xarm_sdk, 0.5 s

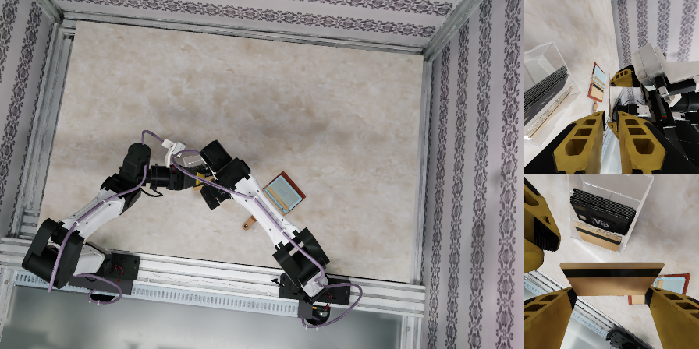R 240 -30 116, -3 15 -99, 63 -76 -14, 84. L 259 44 142, 12 -94 -31, -16 -33 93, 14. Camera 55 -150 1451, 18 2 -98, 11 -99 0
right.set_servo_cartesian([240.3, -30.4, 116.4, -172.1, -4.2, 39.0])
right.set_gripper_position(772)
left.set_servo_cartesian([259.4, 44.2, 141.6, 108.6, -11.0, 3.4])
left.set_gripper_position(125)

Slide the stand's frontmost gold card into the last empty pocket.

right.set_servo_cartesian([233.5, -67.2, 107.6, -172.1, 0.1, 22.1])
right.set_gripper_position(721)
left.set_servo_cartesian([256.2, 44.2, 143.6, 110.1, -14.0, 1.7])
left.set_gripper_position(128)
